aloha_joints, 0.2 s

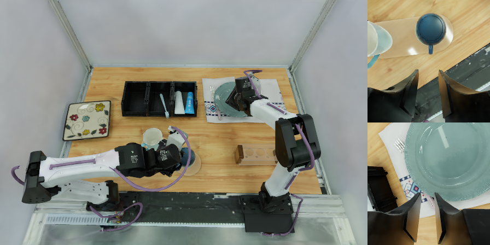R joints 15 100 64 -8 9 42, 442 -193 98, 72 2 -70, -35 -85 -39, 21. L joints -76 64 54 -47 -26 -34, 116 68 168, 53 -37 -77, -57 -82 0, 35. Camera -172 10 947, 51 2 -86, 2 -100 -1
[-1.331, 1.120, 0.942, -0.820, -0.449, -0.589, 0.41, 0.256, 1.752, 1.119, -0.141, 0.161, 0.737, 0.25]

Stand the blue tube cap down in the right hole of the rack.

[-1.331, 1.120, 0.942, -0.820, -0.449, -0.589, 0.42, 0.327, 1.690, 1.002, 0.047, 0.227, 0.930, 0.25]
